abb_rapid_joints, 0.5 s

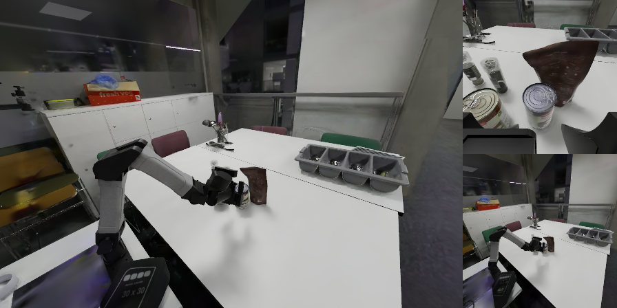R joints -33 110 59 20 -42 -22, 452 -175 101, 90 20 -38, 23 -97 2, 74. Camera 27 -586 586, 65 64 -41, 68 -73 -6
MoveAbsJ [-33.1,109.9,59.4,19.8,-41.5,-22.3], vmax, fine, tool0;
g_MoveTo 74.0;

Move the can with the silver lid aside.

MoveAbsJ [-33.1,111.1,59.2,20.2,-41.8,-21.9], vmax, fine, tool0;
